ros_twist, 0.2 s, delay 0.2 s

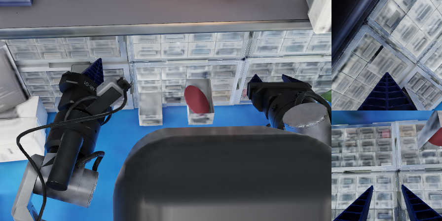R 516 -230 243, 83 -4 -56, 4 100 0, 58. L 546 139 281, 97 -23 -1, -16 -64 -75, 0. Camera -24 21 944, 55 -2 -83, -4 -100 0

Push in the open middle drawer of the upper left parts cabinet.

right_twist: {linear: {x: 0.002, y: -0.007, z: -0.001}, angular: {x: -0.01, y: -0.02, z: -0.01}}
right_gripper: {position: 0.103}
left_twist: {linear: {x: 0.076, y: -0.003, z: -0.001}, angular: {x: 0.03, y: -0.01, z: 0.00}}
left_gripper: {position: 0.000}
